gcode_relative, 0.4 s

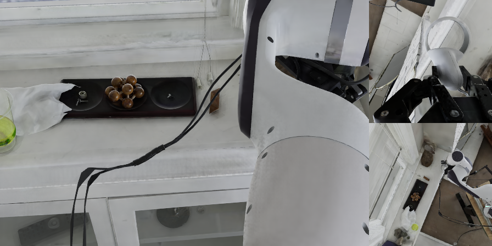R 622 272 128, 15 -3 -99, 34 94 3, 34. Camera -9 117 748, 52 40 -75, 61 -79 1

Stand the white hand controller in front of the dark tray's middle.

G91 G1 X-0.7 Y-0.3 Z-1.2 A-0.1 B-0.5 C0.1 S0.3
